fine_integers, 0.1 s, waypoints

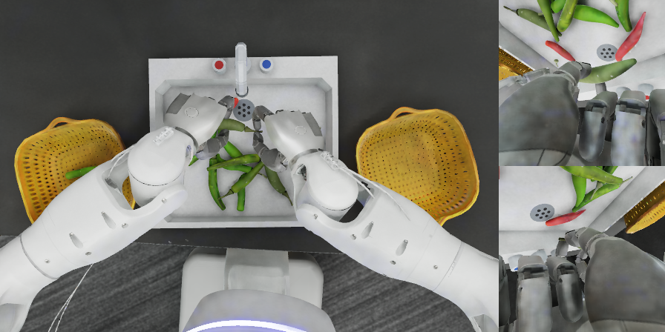R 491 -6 107, 8 46 -89, -99 16 -1, 2, tips -41 -89 189, -40 -96 188, -24 -75 101, -4 -76 95, 16 -83 86. L 501 50 116, 0 -23 -97, 100 -2 0, 17, tips -42 80 196, -42 105 195, -21 73 101, -1 75 98, 17 80 87. Camera 435 -1 856, -2 1 -100, 1 -100 -1
49051,-587,10679,-17756,20823,4310,163,-4050,-8882,18906,-3957,-9646,18826,-2384,-7481,10111,-379,-7639,9500,1636,-8318,8588,50136,5008,11608,21187,20801,-2433,1685,-4245,8013,19603,-4193,10485,19519,-2100,7329,10126,-61,7529,9760,1688,7974,8669

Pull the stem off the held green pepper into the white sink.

49060,-1187,10679,-17714,20861,4304,173,-4050,-8882,18906,-3957,-9646,18826,-2384,-7481,10111,-377,-7637,9503,1636,-8318,8588,50199,5016,11635,21149,20772,-2447,1763,-4244,8015,19601,-4193,10484,19519,-2101,7330,10125,-61,7529,9760,1688,7974,8669
